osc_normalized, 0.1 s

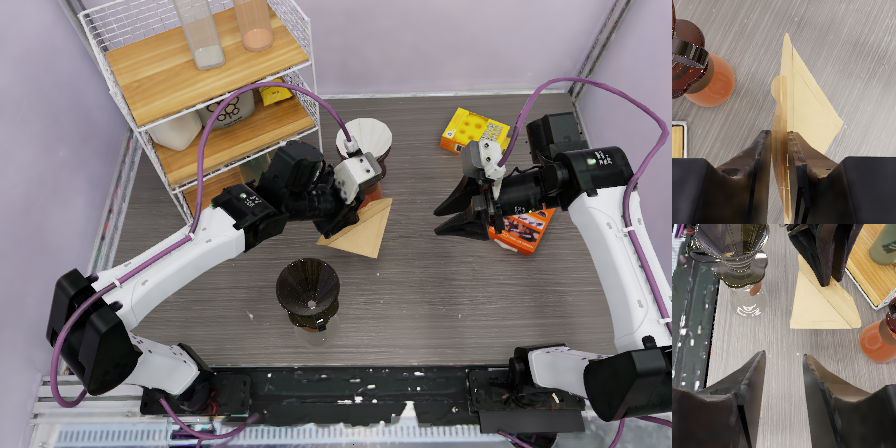R 201 -133 301, 2 94 -34, 100 -1 5, 30. L 268 3 216, 38 -72 -58, -90 -43 -6, 11. Camera -179 6 958, 50 3 -87, -1 -100 -4

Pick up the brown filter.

[0.000, 0.000, 0.000, 0.000, 0.000, 0.000, 0.30, -0.015, 0.053, 0.054, -0.030, -0.026, 0.012, 0.85]
